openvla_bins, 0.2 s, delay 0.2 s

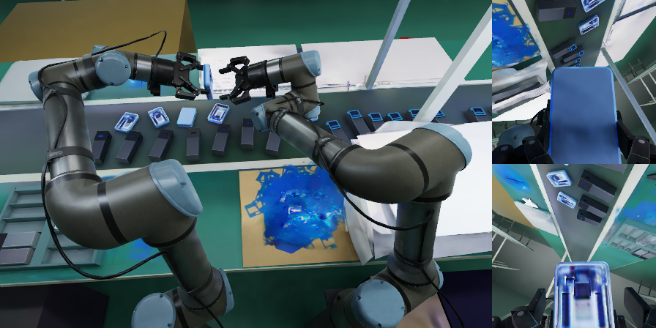R -86 -259 940, -91 11 40, 4 98 -19, 88. L -121 -265 907, 90 5 44, -3 -98 19, 74. Camera 1047, -2 -57 -82

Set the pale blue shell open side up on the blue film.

129 129 128 128 128 128 255 128 128 128 128 128 128 99
